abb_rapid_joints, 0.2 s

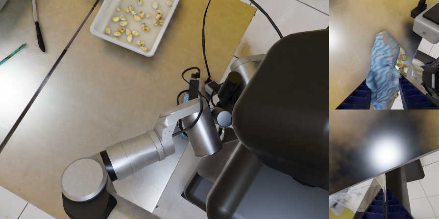R joints 11 -34 36 -142 -25 95 -17, 95 -112 -63, 1 22 -97, -43 -88 -21, 5. L joints -86 28 -90 -126 52 73 25, 199 -63 15, 16 -28 -95, -88 -48 0, 45. Camera 184 110 850, 11 -16 -98, -84 -54 0
T_ROB_R: MoveAbsJ [10.7,-33.7,36.2,-141.8,-25.1,94.6,-17.2], vmax, fine, tool0;
T_ROB_R: g_MoveTo 4.8;
T_ROB_L: MoveAbsJ [-85.7,27.5,-90.1,-126.4,52.1,72.7,25.4], vmax, fine, tool0;
T_ROB_L: g_MoveTo 45.4;

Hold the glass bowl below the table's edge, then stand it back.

T_ROB_R: MoveAbsJ [10.7,-33.6,36.1,-141.8,-25.1,94.6,-17.2], vmax, fine, tool0;
T_ROB_R: g_MoveTo 0.0;
T_ROB_L: MoveAbsJ [-85.8,27.2,-90.3,-126.8,52.0,72.6,26.1], vmax, fine, tool0;
T_ROB_L: g_MoveTo 42.8;
